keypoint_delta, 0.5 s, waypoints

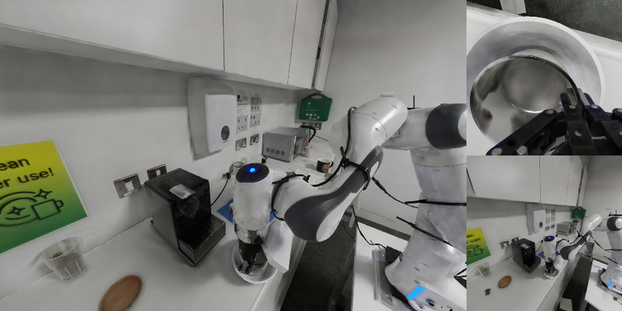R 52 481 301, 3 100 6, -42 7 -91, 5. Camera 544, 0 36 93, 100 0 0

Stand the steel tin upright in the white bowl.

R501500500513498528488502474
